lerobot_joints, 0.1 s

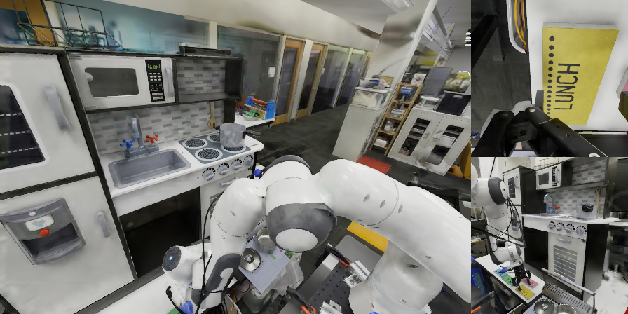R joints 45 67 -7 -95 -20 145 144, 462 290 34, 2 -40 -92, 100 7 0, 78. Camera 79 524 907, 66 -58 -48, -63 -77 6
{"j1.pos": 45.1, "j2.pos": 67.0, "j3.pos": -7.2, "j4.pos": -94.5, "j5.pos": -19.6, "j6.pos": 144.6, "j7.pos": 144.0, "grip.pos": 89}

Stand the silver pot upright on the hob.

{"j1.pos": 43.2, "j2.pos": 52.2, "j3.pos": -7.2, "j4.pos": -110.7, "j5.pos": -22.6, "j6.pos": 146.9, "j7.pos": 132.7, "grip.pos": 90}
